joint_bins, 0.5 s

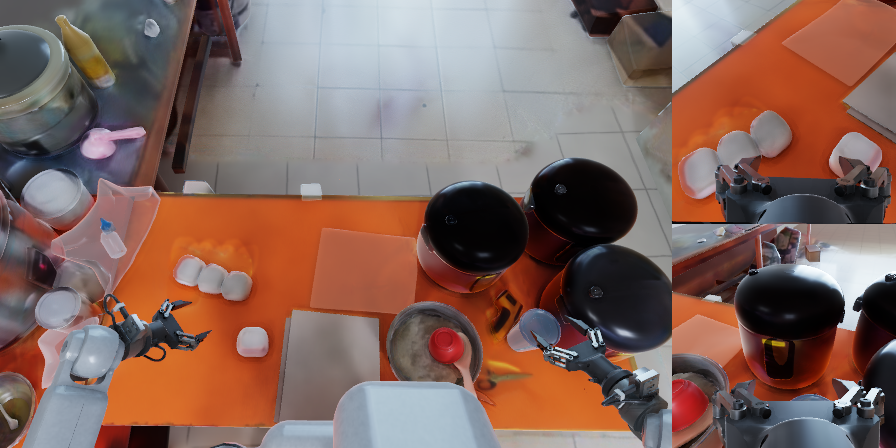R joints 42 -55 -65 124 56 -32 -51, 300 -448 253, 76 31 -57, 38 -92 1, 89. L joints 139 -26 -106 -121 -37 31 54, 328 374 178, 46 -42 -78, -76 -65 -10, 89. Camera 66 32 1225, 45 1 -89, 1 -100 0

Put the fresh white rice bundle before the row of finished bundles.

128 128 128 128 128 128 128 255 157 212 140 132 183 117 151 255
